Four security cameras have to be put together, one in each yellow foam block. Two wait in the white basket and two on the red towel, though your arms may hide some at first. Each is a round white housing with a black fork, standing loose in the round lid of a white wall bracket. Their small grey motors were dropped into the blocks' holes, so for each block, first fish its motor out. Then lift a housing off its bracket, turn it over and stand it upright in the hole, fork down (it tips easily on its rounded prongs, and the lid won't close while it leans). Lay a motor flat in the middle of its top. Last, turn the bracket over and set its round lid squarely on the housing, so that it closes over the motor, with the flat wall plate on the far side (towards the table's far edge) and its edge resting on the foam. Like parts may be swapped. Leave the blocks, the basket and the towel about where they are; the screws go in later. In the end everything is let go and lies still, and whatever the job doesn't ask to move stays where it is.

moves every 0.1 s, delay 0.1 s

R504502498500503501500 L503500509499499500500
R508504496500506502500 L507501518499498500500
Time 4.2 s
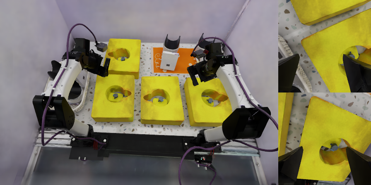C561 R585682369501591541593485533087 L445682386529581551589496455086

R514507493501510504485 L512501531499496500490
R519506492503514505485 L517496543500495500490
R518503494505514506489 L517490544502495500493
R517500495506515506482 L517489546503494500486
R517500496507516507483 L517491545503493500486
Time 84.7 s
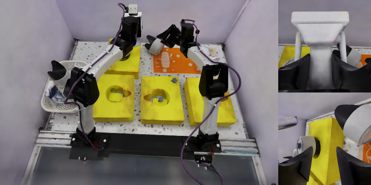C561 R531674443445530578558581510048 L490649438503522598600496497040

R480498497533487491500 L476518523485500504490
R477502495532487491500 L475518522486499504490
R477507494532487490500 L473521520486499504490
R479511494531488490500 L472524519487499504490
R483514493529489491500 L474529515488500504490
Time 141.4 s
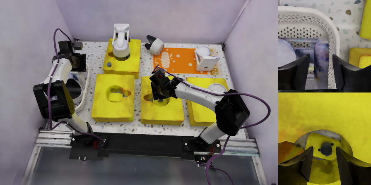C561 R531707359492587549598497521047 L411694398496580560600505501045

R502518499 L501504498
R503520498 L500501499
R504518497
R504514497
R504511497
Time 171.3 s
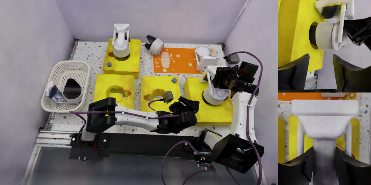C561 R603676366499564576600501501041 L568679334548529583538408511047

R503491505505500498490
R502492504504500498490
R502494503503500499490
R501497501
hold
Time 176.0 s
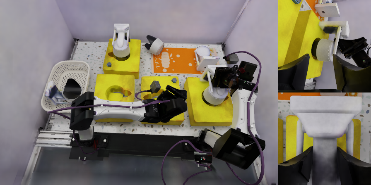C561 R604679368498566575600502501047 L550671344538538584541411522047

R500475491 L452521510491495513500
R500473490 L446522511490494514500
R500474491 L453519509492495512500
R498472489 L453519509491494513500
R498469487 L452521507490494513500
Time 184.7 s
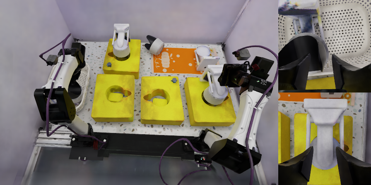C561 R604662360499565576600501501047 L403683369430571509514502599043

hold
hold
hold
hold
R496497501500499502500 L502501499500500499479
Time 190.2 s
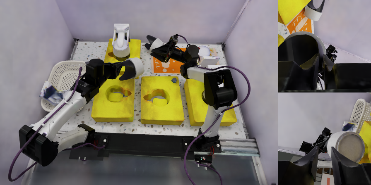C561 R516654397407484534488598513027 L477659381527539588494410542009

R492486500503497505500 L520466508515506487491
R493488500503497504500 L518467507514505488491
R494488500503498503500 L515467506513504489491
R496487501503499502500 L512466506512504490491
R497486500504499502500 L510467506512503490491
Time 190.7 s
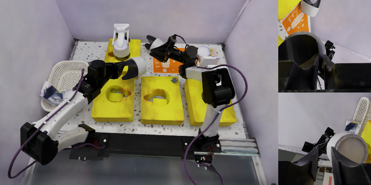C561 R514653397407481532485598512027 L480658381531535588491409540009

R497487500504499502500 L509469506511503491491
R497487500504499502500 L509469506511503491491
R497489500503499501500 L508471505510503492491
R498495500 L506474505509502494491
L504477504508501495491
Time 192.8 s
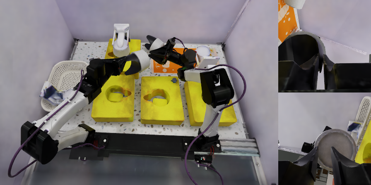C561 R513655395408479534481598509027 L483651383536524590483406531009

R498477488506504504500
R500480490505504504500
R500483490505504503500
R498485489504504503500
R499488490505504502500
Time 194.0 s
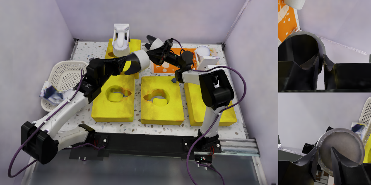C561 R509652393410476536478597510027 L483650383536524590484406531009

R502492493505502501500
R502490494505501501500
R501490495505500501500
R501493496503500501500
R500497498
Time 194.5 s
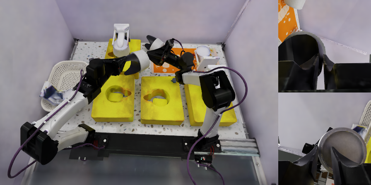C561 R509651392411474538478596514027 L483650382536524590484406531009

hold
hold
hold
R499500499499499500474
R499500499499499500474
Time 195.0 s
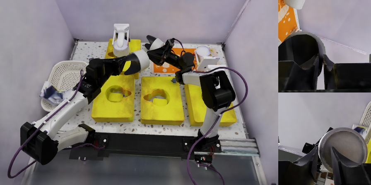C561 R510650391411473538477596515022 L483650382536524590484406531009

R499501499499499499484
R499502499 L501502500
R499502499 L501502501
R499502499 L501502500
R499502500 L501502500
R499502500 L501502500
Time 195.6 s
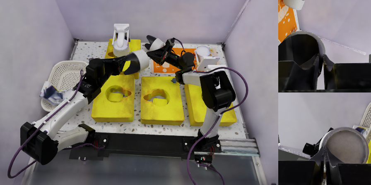C561 R510650391412473538477596516003 L483650383535524591484406531009

R499502500 L501502501
R499502500 L501502500
hold
hold
hold
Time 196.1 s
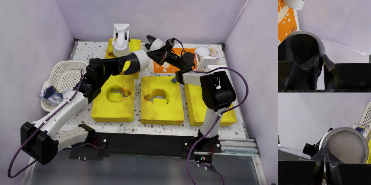C561 R510650392411474538478596514003 L483650383535524591483406531009

L501500500500501500527
L501501500500501500527
L501500500500501500524
R502497502 L498504500
R503496503502502502498 L497504500
R503496503502502502498 L497504500
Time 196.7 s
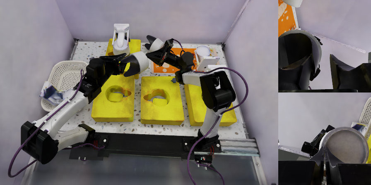C561 R509651390410476536479597513003 L484649383537522590483406530035

R502496503502502502498 L497504500
R502496502 L492503494
R502497502 L487501487
R509498507 L479499477
R516501513 L474500469
R523504519 L468505466495499502500
R528508523 L467509466493500502500
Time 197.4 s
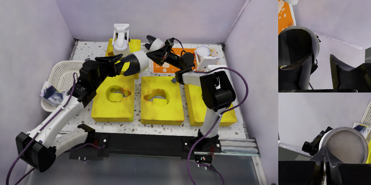C561 R510649390410472535477596517003 L479644376538519590482406528035

R518511523500503494498 L464518470487501503500
R504510517502503490498 L464530472479504505500
R495507510502502491498 L477533480479506505500
R481504501505503487498 L480531480476508503500
R470499493508505484498 L481529478474511501500
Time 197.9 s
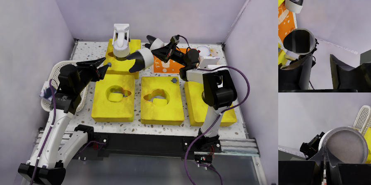C561 R515652396410477538484597520003 L462642369533525591481407532035

R459493486512506481498 L474528476472511499500
R456487484515508479498 L469528475471511498500
R470490493512509483498 L487528474476513496500
R474498497511511481498 L491527471477514493500
R474505498510512479498 L491525469478514491500
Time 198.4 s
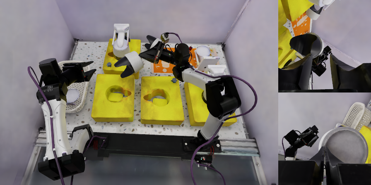C561 R499648388407489536503594535003 L447648366535547581483418555035

R480507501507511482498 L493518474482511492500
R477501492509510481498 L489515474483509491500
R476496487512509479498 L492517472483511489500
R473492485514510477498 L488514470483509487500
R471489480516509475498 L487511471485508487500
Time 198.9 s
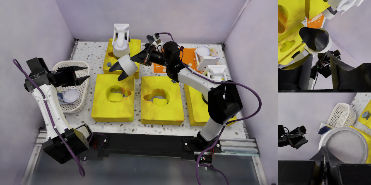C561 R488651384410507544527587541003 L437654362542560568482432571035

R474493480516509474498 L498508473488509487500
R478499482515510472498 L504504475491508488500
R482505484515510471498 L510499480494506490500
R483509485515510471498 L513496484496505491500
R483517486514510470498 L514494488497504492500
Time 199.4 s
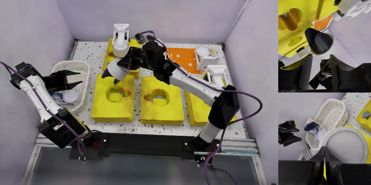C561 R474647373417524551552567554003 L430658357548565559483441579035

R482526487513510469498 L513494490497502492500
R482535488512510468498 L512494491496501491500
R484539488512510467498 L511494492496501491500
R488537489513510469498 L510495493497501492500
R492531491512509472498 L507497494497500494500
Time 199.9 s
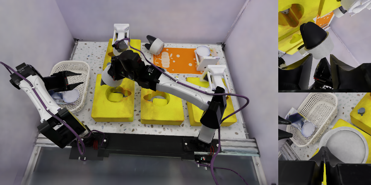C561 R463652363430539559571539559003 L432657356551564557483442580035

R496525495511508476498 L505498496497500496500
R499520499510508480498 L503499497498500497500
R501518501509507483498 L502500498
R502517502508506485498
R502515502506505487498
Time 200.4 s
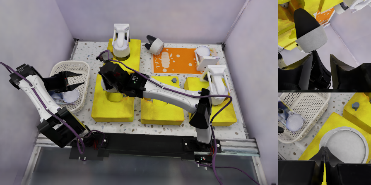C561 R458658358442547567580516558003 L433656355554563556481444581035

R501513502505505489498
R501512502505504490498
R501512501505504490498
R500513499505503489498
R501512501504503490498
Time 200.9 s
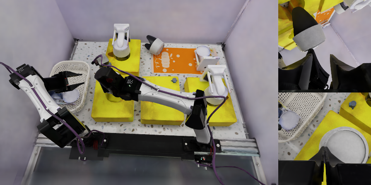C561 R457660356447548570582507557003 L433656354555563556481445581035

R502511503503503492498
R505510505503503493498
R505509506503503494498
R504508506502503494498
R504508505502503494498
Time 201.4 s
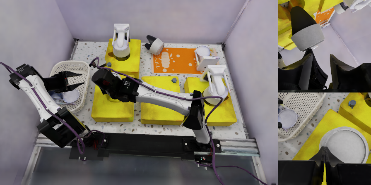C561 R456661355449549571583504556003 L433656354554563556481445581035

R503508504502502495498
R503507503501501496498
R502504501
R501503500
hold
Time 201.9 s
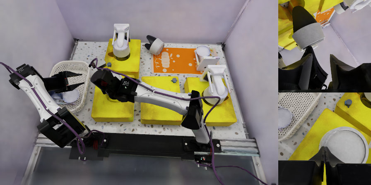C561 R457663356453550573584499555003 L433656354554563556481445581035

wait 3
R499499500498500502498
R498499501497500503498
R497498502495501504498
R496498502494501505498
R496498501494500505498
R497499500495500504498
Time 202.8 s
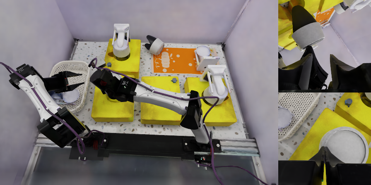C561 R457663356453551572584500554003 L433656354554563556481445581035

R499499500495499504498
R499498501496500504498
R499498501496500504498
R499498502497500503498
R500497501
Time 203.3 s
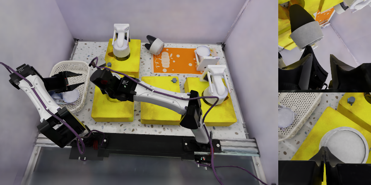C561 R456663356452552571584503554003 L433656354554563556481445581035

R500496500
R500497499
R500496499
R500497500
R500497500
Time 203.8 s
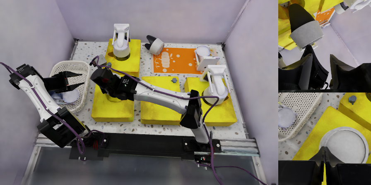C561 R456663356451553570584506554003 L433656354555563556481445581035

R500497500
R500498500
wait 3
R500505501500500499498
R499510503500501498498
R497519503499501496498
R496527504499501494498
R494534504498501493498
R495538504498500492498
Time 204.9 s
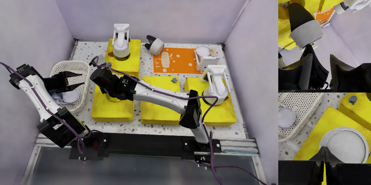C561 R456665357452553569584505554003 L433656354555563556481445581035

R497530503499500494498
R498524502499500495498
R499521502499500495498
R499523502499500495498
R498524502499500495498
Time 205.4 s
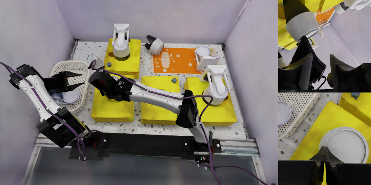C561 R454671357454556569584502554003 L433656354555563556481445581035

R499523502499500495498
R499522502499500495498
R499521502499500495498
R499521502499500495498
R500520502499500496498
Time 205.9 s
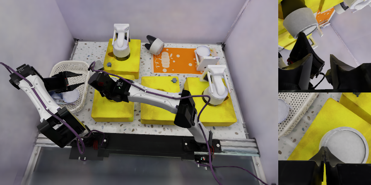C561 R454675357455558568584501554003 L433656354555563556481445581035

R500517502499500496498
R500516502500500496498
R500516501500500496498
R500515501500500496498
R500515502500500497498
R500514502500500497498
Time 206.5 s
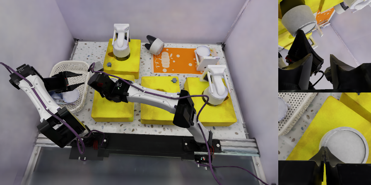C561 R454677357456559568584500554003 L433656354555563556481445581035

R500514502500500497498
R500514501500500497498
R500513501500500497498
R501511501
R501508501
R502504501
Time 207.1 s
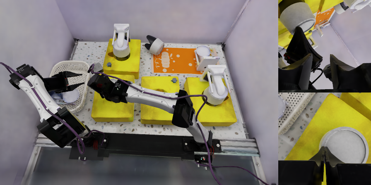C561 R453679357457560568584499554003 L433656354555563556481445581035

R502504501
R502503501
R502503501
R502503501
R502503500
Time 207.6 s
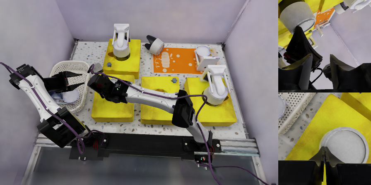C561 R453679357457560568584499555003 L433656354555563556481445581035

R503503500
R503503500
R503503500
R503503500
R503503500
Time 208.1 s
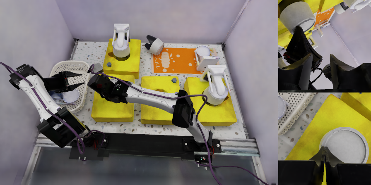C561 R453679357456559568584499555003 L433656354555563556481445581035

R503503500499501498514 L499502503501502503500
R503503500499501498511 L499505506502504505500
R502503500499501498509 L499509513504508510500
R501502499 L499513519505511513500
R500498497499499500500 L500517525506515517500
R500493496 L498519529508516520500
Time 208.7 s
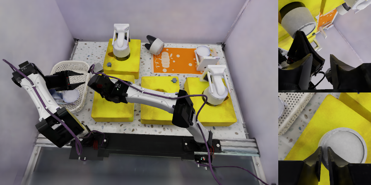C561 R454679358458559569584498554014 L434659357554565554491441580035

R500488494500499502500 L497519533510517523500
R500483492500498503500 L497518535512517524500
R499473488500498505500 L497517537513517525505
R499463484501497507500 L496516538513517526505
R500454480501496509500 L497515540514516526506
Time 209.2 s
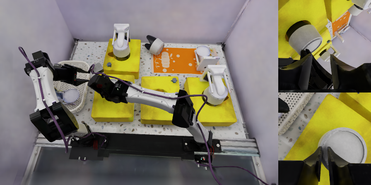C561 R454679358458559569584498554014 L436668366550572548522436573038

R500444477502495511500 L497513542515516526500
R506437480502499514500 L497511544516516527500
R513433484502502515500 L497510545517516527500
R524443498501509514500 L497507544517515525500
R534458510499516511500 L497504543517514524500
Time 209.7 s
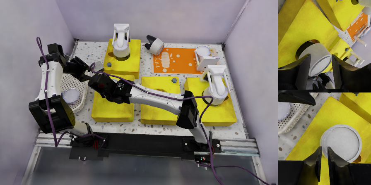C561 R456670354455557569584500554014 L438677376541578546553438558042

R534472515498517508500 L497500539515511521500
R537481521497519506506 L498497539515511520505
R541484525498520506506 L499495538515510519506
R542482524498520506505 L500494538515510518500
R543478523499520507505 L501492538515510518500
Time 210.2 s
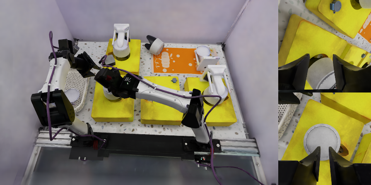C561 R468668361469559575593502537019 L440682385533581549573445541047

R542474523500521508505 L502490538516511518500
R542475523500520508500 L502488538516510518500
R544477523500521508505 L503489539516510518500
R545478523500521507500 L503490540516510518500
R545479522501521507500 L503491541516510518500
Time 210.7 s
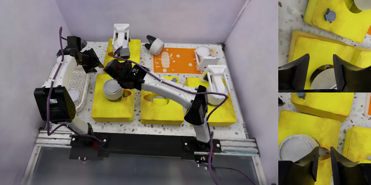C561 R484668371487561579599504513026 L442684393526581553586456525047

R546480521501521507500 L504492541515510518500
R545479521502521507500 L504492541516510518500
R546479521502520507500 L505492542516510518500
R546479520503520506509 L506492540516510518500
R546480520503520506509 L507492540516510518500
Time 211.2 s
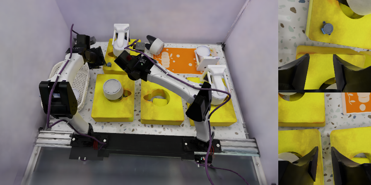C561 R500669380507563578599504488029 L445688401519580557595471509047

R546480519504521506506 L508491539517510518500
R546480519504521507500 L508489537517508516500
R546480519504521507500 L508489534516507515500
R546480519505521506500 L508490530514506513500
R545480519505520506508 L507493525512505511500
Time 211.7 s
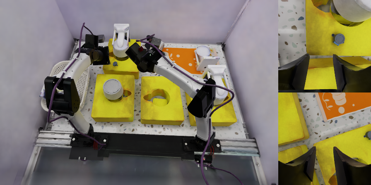C561 R518671388525564573593504464036 L448689408514576564599487494047

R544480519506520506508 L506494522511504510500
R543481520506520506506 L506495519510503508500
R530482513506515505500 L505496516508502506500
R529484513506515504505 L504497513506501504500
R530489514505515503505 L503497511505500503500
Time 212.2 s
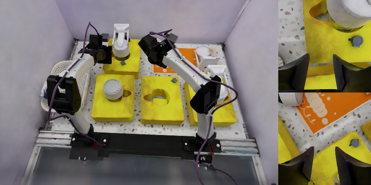C561 R535670395540564566582507444044 L450689412511572569599497488047

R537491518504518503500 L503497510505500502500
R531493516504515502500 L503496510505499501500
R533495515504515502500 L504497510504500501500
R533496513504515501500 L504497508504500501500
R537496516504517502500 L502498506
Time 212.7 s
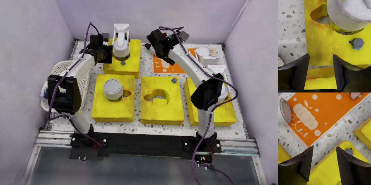C561 R548670400550564558571509430048 L450689413510571570599499487047

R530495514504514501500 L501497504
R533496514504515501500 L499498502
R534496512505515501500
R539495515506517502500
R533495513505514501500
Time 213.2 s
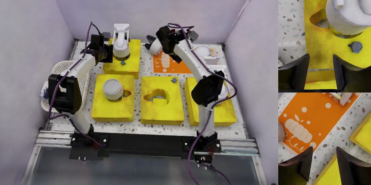C561 R560672404559564549557510418048 L451688415510569572599499487047

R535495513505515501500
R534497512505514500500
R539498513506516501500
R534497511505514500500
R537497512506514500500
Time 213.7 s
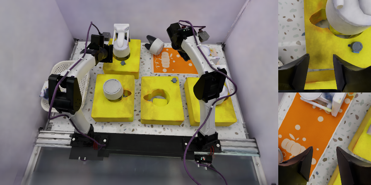C561 R575675409566565538540513409048 L451688415510569572599499487047

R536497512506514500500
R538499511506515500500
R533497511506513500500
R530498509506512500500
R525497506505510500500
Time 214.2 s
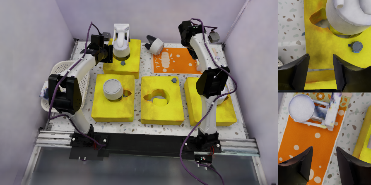C561 R590678412571564528524516404048 L451688415509569572599499487047

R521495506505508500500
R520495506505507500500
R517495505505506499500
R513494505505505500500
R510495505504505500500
